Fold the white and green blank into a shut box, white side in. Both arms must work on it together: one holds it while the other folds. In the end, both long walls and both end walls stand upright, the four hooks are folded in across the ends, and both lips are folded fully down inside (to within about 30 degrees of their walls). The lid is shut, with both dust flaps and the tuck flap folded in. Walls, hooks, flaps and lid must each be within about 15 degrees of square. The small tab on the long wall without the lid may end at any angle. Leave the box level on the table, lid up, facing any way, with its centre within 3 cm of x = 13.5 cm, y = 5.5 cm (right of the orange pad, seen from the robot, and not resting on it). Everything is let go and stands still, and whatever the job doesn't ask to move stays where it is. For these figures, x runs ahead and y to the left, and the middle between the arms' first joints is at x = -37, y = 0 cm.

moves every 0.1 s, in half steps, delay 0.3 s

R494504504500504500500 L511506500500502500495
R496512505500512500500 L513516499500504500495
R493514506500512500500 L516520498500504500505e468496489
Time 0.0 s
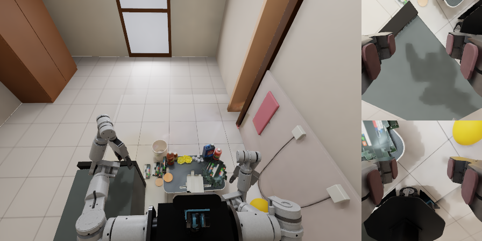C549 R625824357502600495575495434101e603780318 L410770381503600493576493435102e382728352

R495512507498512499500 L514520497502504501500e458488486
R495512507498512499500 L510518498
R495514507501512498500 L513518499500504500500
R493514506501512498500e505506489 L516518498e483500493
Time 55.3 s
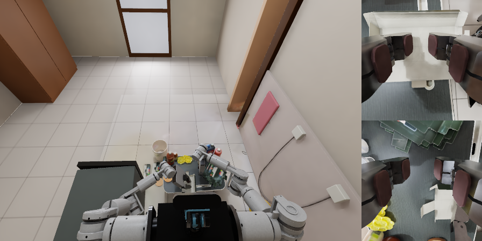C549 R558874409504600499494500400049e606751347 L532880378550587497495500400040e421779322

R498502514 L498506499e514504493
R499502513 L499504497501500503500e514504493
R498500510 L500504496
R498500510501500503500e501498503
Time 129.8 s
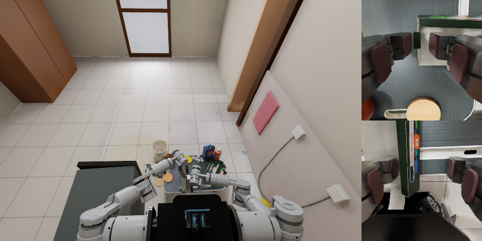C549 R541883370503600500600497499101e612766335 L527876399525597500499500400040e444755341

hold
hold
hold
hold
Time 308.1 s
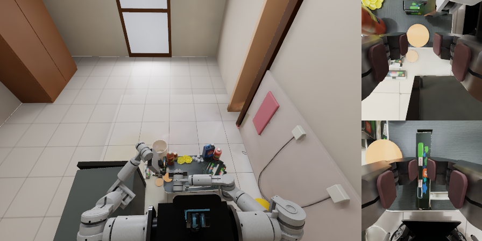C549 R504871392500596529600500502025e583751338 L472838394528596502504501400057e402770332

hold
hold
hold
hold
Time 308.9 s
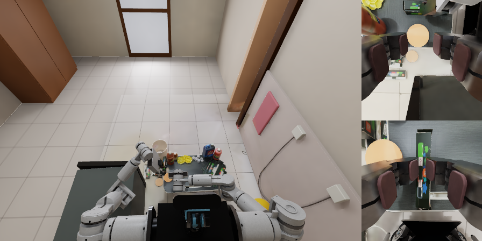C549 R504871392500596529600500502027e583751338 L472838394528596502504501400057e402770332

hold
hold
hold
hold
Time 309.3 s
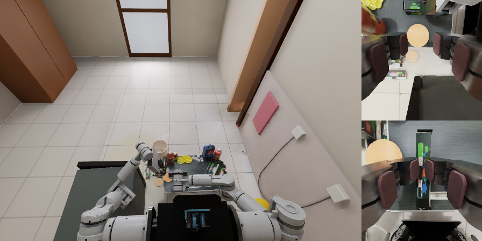C549 R504871392500596529600500502026e583751338 L472838394528596502504501400057e402770332

hold
hold
hold
hold
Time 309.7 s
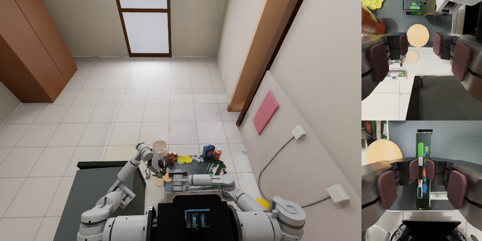C549 R504871392500596529600500502023e583751338 L472838394528596502504501400057e402770332

hold
hold
hold
hold
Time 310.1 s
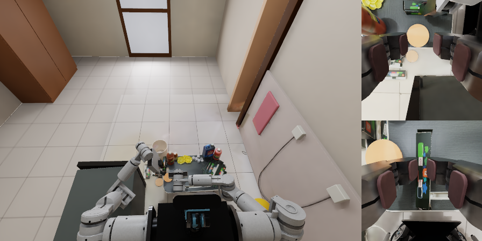C549 R504871392500596529600500502024e583751338 L472838394528596502504501400057e402770332

hold
hold
hold
hold
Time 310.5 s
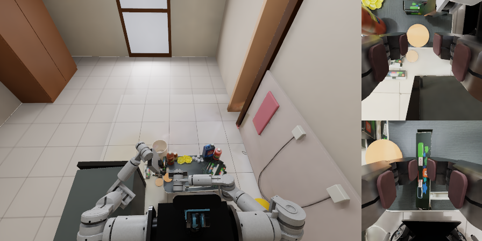C549 R504871392500596529600500502025e583751338 L472838394528596502504501400057e402770332

hold
hold
hold
hold
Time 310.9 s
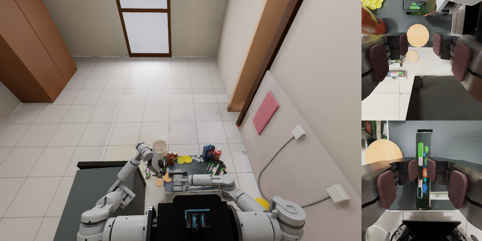C549 R504871392500596529600500502027e583751338 L472838394528596502504501400057e402770332

hold
hold
hold
hold
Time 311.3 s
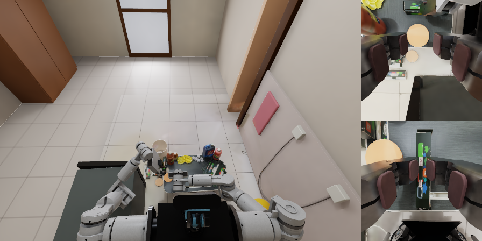C549 R504871392500596529600500502027e583751338 L472838394528596502504501400057e402770332

hold
hold
hold
hold
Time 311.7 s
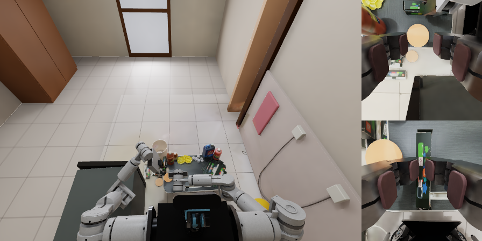C549 R504871392500596529600500502024e583751338 L472838394528596502504501400057e402770332

hold
hold
hold
hold
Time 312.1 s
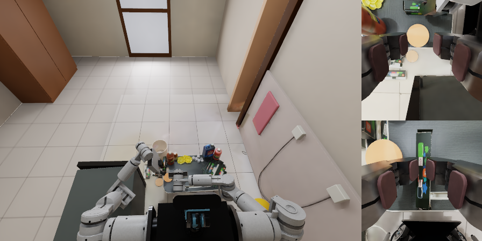C549 R504871392500596529600500502023e583751338 L472838394528596502504501400057e402770332

hold
hold
hold
hold
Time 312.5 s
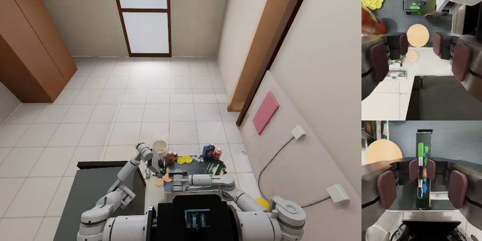C549 R504871392500596529600500502023e583751338 L472838394528596502504501400057e402770332

hold
hold
hold
hold
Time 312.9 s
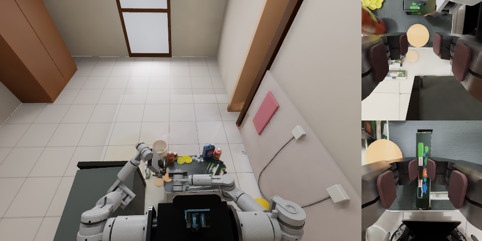C549 R504871392500596529600500502025e583751338 L472838394528596502504501400057e402770332

hold
hold
hold
hold
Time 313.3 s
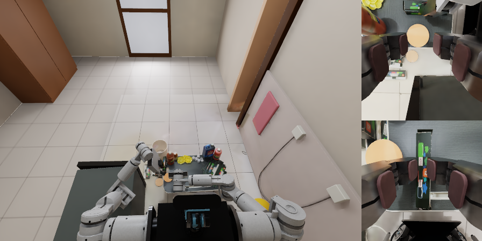C549 R504871392500596529600500502026e583751338 L472838394528596502504501400057e402770332

hold
hold
hold
R502500501500500500495
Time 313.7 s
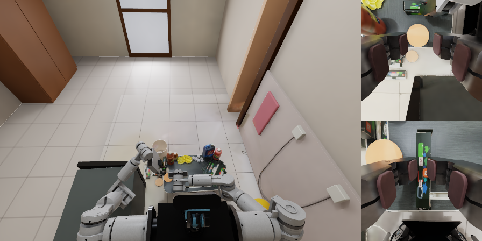C549 R504871392500596529600500502027e583751338 L472838394528596502504501400057e402770332

R504502502
R504504500
R504502500
R504502502
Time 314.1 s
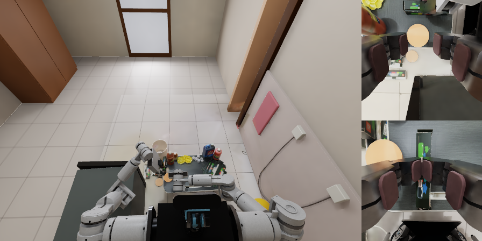C549 R504871392500596529600500502020e583751338 L472838394528596502504501400057e402770332

R504504502
R504502502
R502502501
R500504500
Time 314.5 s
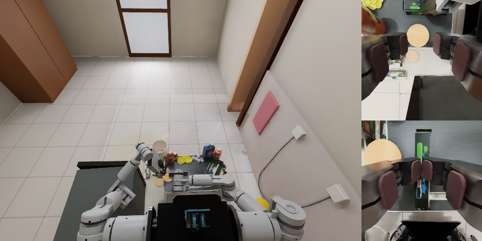C549 R505872393500596529600500502019e583752338 L472838394528596502504501400057e402770332

R500506500
hold
hold
hold
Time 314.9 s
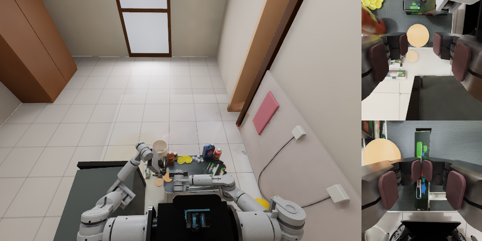C549 R505872393500596529600500502019e584752338 L472838394528596502504501400057e402770332

hold
hold
hold
hold
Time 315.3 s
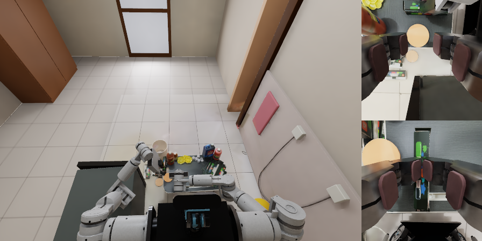C549 R505873393500596529600500502019e584752338 L472838394528596502504501400057e402770332

hold
hold
hold
hold
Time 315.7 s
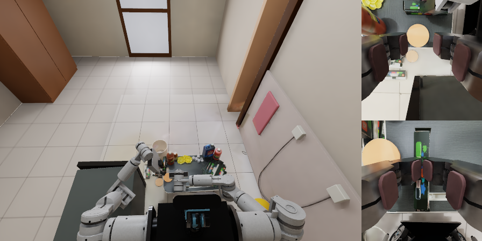C549 R505873393500596529600500502018e584752338 L472838394528596502504501400057e402770332

hold
hold
hold
hold
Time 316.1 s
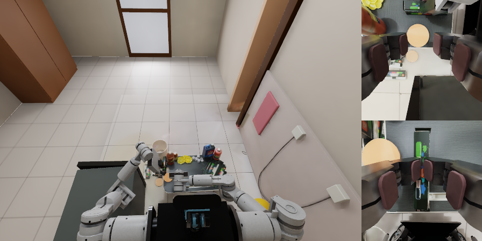C549 R505873393500596529600500502018e584752338 L472838394528596502504501400057e402770332

hold
hold
hold
hold
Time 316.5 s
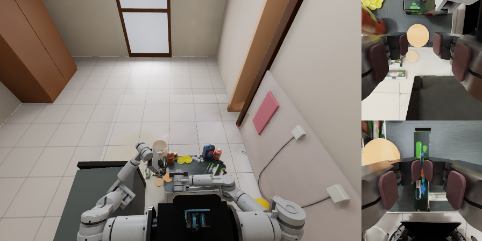C549 R505873393500596529600500502018e584752338 L472838394528596502504501400057e402770332

hold
hold
hold
hold
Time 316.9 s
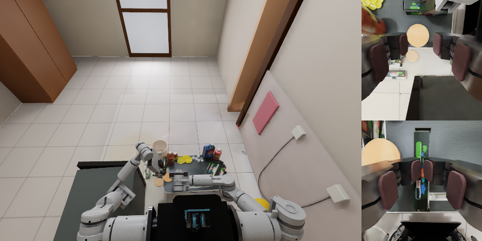C549 R505873393500596529600500502018e584752338 L472838394528596502504501400057e402770332

hold
hold
hold
hold
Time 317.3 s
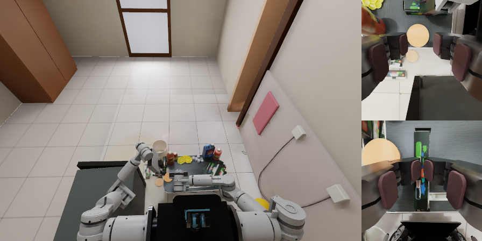C549 R505873393500596529600500502019e584752338 L472838394528596502504501400057e402770332

hold
hold
hold
hold
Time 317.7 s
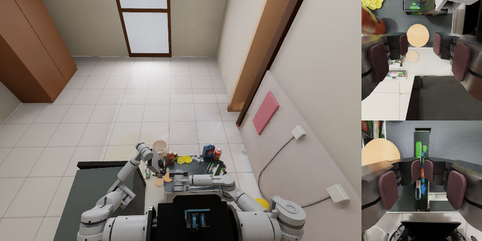C549 R505873393500596529600500502019e584752338 L472838394528596502504501400057e402770332

hold
hold
hold
hold
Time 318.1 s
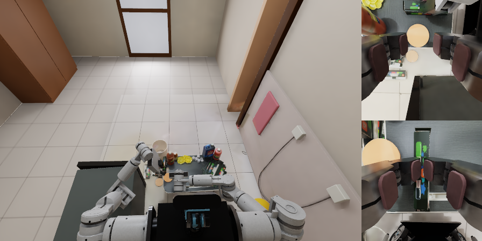C549 R505873393500596529600500502019e584752338 L472838394528596502504501400057e402770332

hold
hold
hold
hold
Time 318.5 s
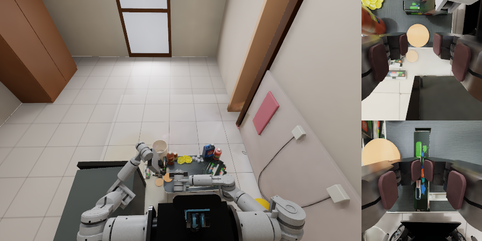C549 R505873393500596529600500502020e584752338 L472838394528596502504501400057e402770332

hold
hold
hold
hold
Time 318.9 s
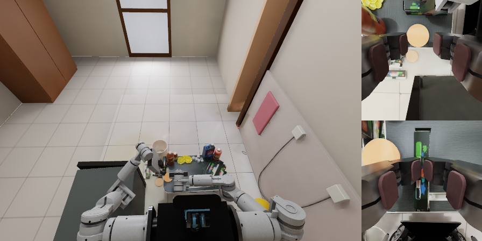C549 R505873393500596529600500502020e584752338 L472838394528596502504501400057e402770332

hold
hold
hold
hold
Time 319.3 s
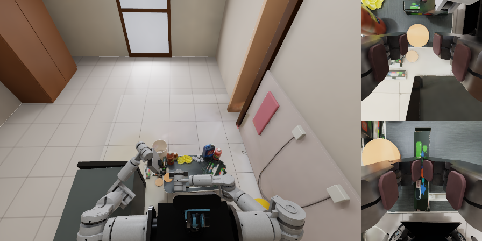C549 R505873393500596529600500502020e584752338 L472838394528596502504501400057e402770332

hold
hold
hold
hold
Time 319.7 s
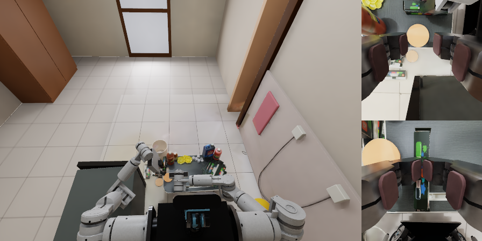C549 R505873393500596529600500502019e584752338 L472838394528596502504501400057e402770332

hold
hold
hold
R500502500
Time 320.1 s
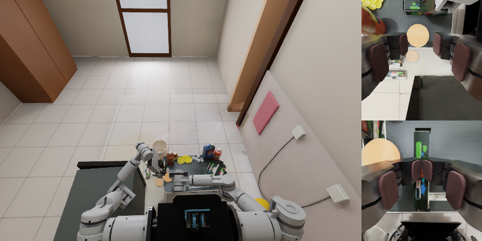C549 R505873393500596529600500502019e584752338 L472838394528596502504501400057e402770332

R500504500
hold
R500502500
R500502500
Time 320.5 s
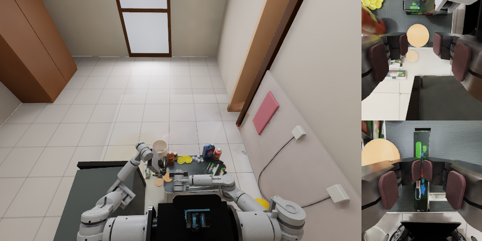C549 R506873393500596529600500501018e584752338 L472838394528596502504501400057e402770332

R502502501
R500504500
R500504500
hold
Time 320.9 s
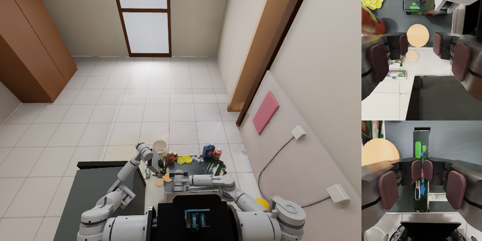C549 R506873393500596529600500501018e584752337 L472838394528596502504501400057e402770332

R501502498
R501504498
R500504500
hold
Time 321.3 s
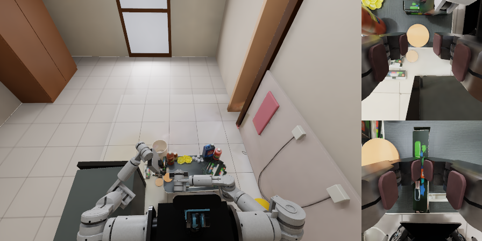C549 R506874393500596529600500501018e583752337 L472838394528596502504501400057e402770332

hold
hold
hold
hold
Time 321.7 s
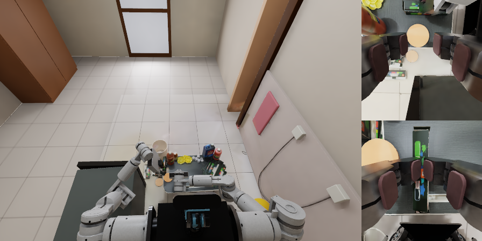C549 R506874393500596529600500501019e583753337 L472838394528596502504501400057e402770332

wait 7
R500500500500500500506
R500500500500500500506
R500498500
hold
hold
hold
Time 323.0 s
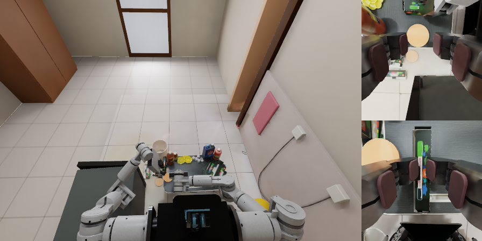C549 R505874393500596529600500502024e583752337 L472838394528596502504501400057e402770332

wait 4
R500496500
R501494503
R502494501500500504509
R504494500501500509510
R506498502
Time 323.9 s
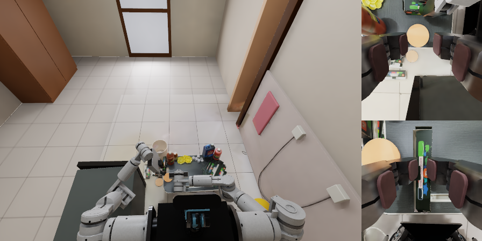C549 R505874393499596529600500502024e585753338 L472838394528596502504501400057e402770332

R504500502
hold
hold
hold
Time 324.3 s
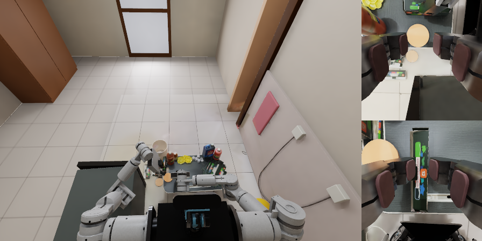C549 R507873393496596529600503502033e589754339 L472838393528596502504501400057e402770332

hold
hold
hold
hold
